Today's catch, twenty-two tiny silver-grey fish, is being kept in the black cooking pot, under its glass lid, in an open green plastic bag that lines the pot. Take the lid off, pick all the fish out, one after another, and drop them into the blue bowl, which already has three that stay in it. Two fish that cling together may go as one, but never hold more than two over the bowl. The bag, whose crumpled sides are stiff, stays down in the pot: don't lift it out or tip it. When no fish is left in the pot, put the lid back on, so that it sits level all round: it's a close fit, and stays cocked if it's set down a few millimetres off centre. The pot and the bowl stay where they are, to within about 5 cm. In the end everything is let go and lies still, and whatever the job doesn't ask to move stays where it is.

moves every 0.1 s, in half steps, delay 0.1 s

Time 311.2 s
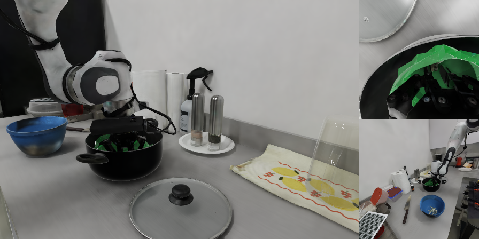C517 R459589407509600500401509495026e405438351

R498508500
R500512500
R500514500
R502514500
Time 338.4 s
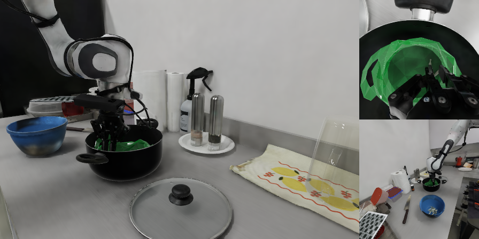C517 R442581413489599488404493528020e399434352

R504556500496504496500
R506542501496504496500
R508528503498502496500
R511518505498502496500
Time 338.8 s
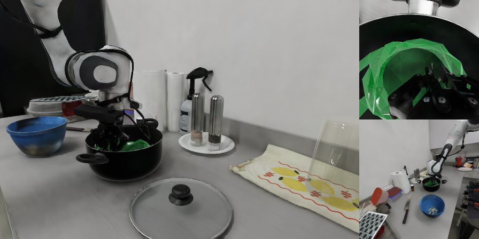C517 R441587412488599487404492528020e401437354

R511512505497502494500
R510512503498502496500
R508512503496502496500
R506516503
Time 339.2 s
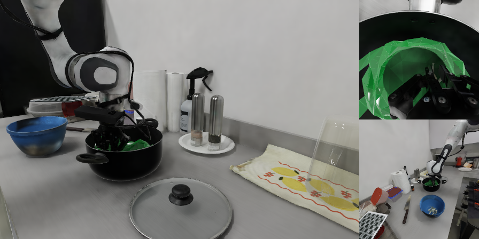C517 R442588412489599487404493528020e401438355

R504516504
R502516502
R502514500
R502512498
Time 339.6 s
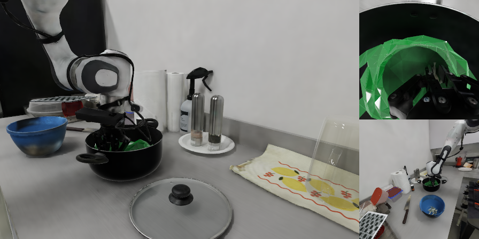C517 R442590413490599486404494529020e401439357

R502512498
R502510500
R502506500
R500504500500502498480
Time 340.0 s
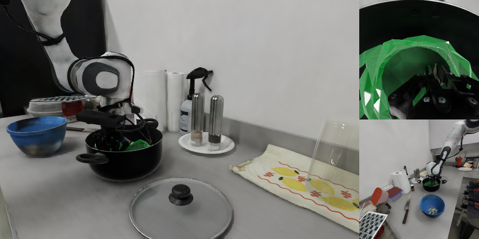C517 R442591413490598486404494529020e402440357

R500504500500502500479
R500504500500502500484
R498504498500500500493
R502480502500500500494
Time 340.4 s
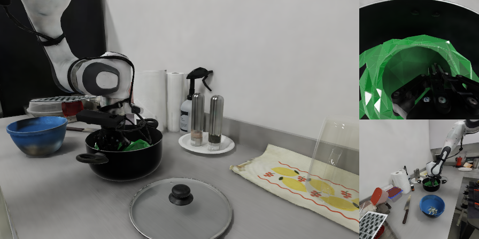C517 R442591413490599486405495529006e402440357

R505454506500500500494
R505420511506500497494
R504390514509500493494
R490362515513500493494
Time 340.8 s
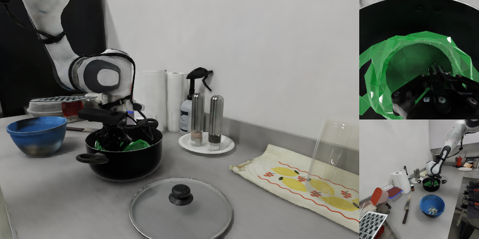C517 R445588415492599488404496529006e401438356

R473346515517500490494
R461350510517500492494
R456360505517502492494
R461402492514502496494
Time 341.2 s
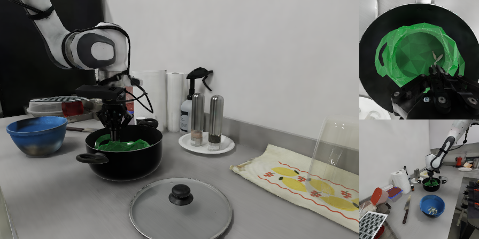C517 R445567422500600496404501528006e393427351

R468440483508502499494
R476472479
R480488482
R484492486504502504494
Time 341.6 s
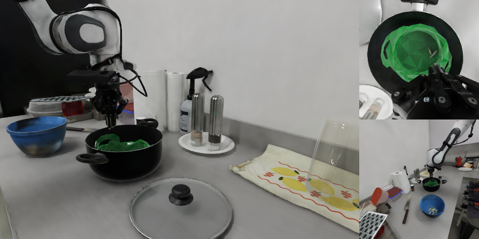C517 R443560421502600498404502528006e388422347

R487490487
R489488489
R491488493
R494490497
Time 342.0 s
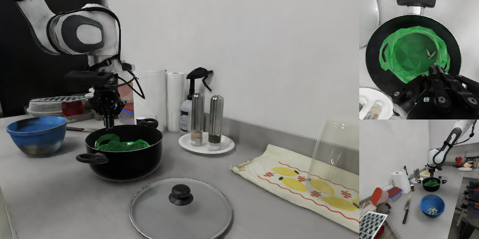C517 R441560420500600500405500530006e388421346

R496494498
hold
hold
R502504502
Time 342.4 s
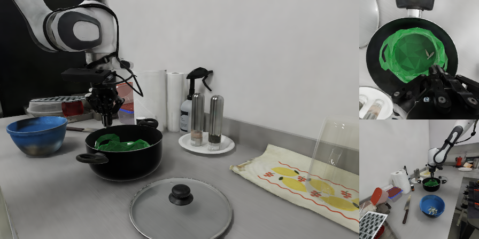C517 R441559419500600500404500529006e387420345

R504504502
R502504504
R502504504
R502504504
R502504504
R502504504
R477504513498498500494
R454504521498496500494
R429502528498492500494
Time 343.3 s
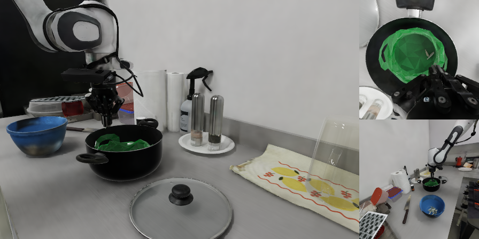C517 R439559420500600500404500528006e386420345

R411502532498492500494
R403500531500494498494
R404496527500494498494
R406492522500494496494
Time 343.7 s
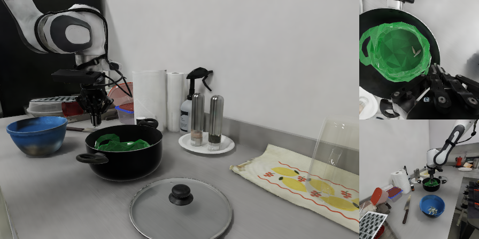C517 R426561426498600501402498522006e384420347

R408488520498494496494
R409486518498496496494
R409486518497494494494
R411486518499494494494
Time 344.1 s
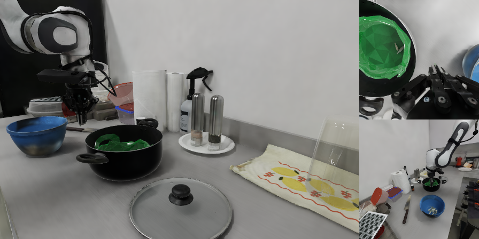C517 R412561431497600500402497518006e380419349

R412488520499494494494
R412488520499494494494
R414490519497494492494
R414490519497494492494
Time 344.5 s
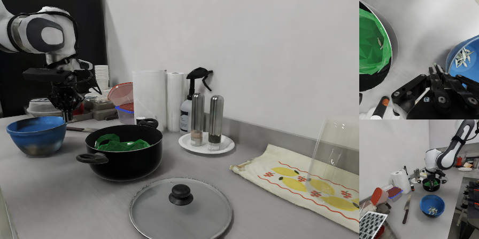C517 R398560436497600500401497513006e376418351

R414490519499494492494
R416498519499494494494
R418508519499494494494
R424526518499494494494
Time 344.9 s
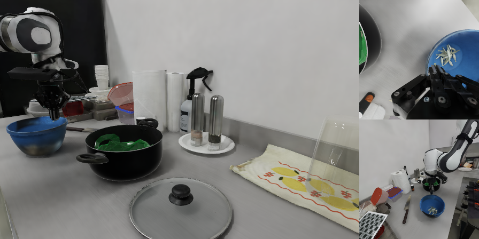C517 R385560440497600500400497508006e373418353

R430542520499494494494
R440564519500494496494
R450578518500494496494
R466588516500494496494
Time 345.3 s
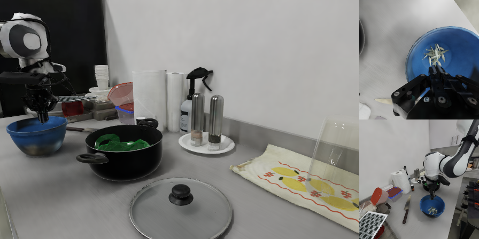C517 R373567442498600500400498503006e372421358

R476592519500494496494
R490566517
R500538516
R515490512499498494514
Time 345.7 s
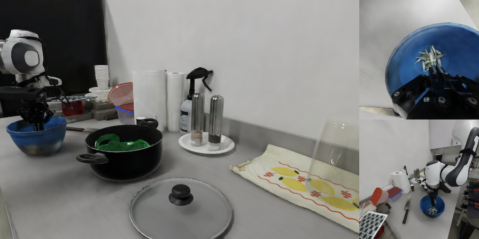C517 R369577442497600500400497500006e373426364

R527452507499498494514
R540426498500494496513
R549410485498492496500
R561408471496490498500
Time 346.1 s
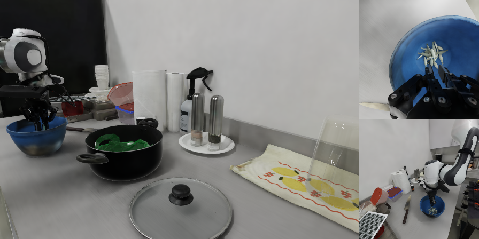C517 R372573445497600502400497498020e374425363

R568414460494490499500
R575432452494490501500
R581450447494490501500
R582468445494490501500
